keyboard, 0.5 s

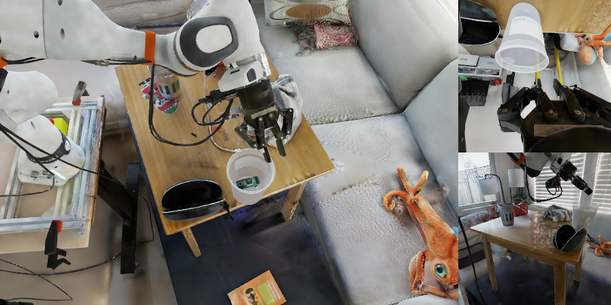R 100 651 326, 31 64 -70, 91 0 41, 33. Camera 838, 0 89 45, 100 0 0

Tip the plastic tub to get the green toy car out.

> d1 f39 w2
